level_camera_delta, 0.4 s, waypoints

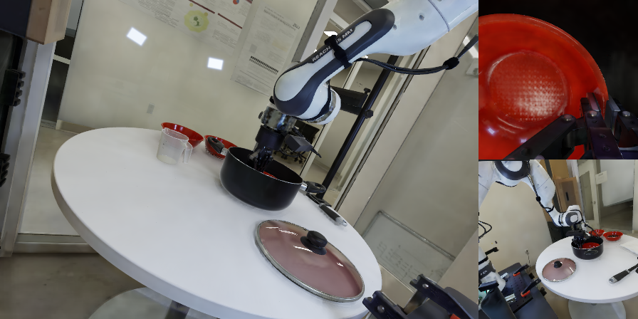R 127 224 703, 0 100 -1, -54 -1 -84, 10. Camera 275, 10 24 97, 92 -38 0

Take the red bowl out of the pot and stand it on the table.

R500503505504501499490
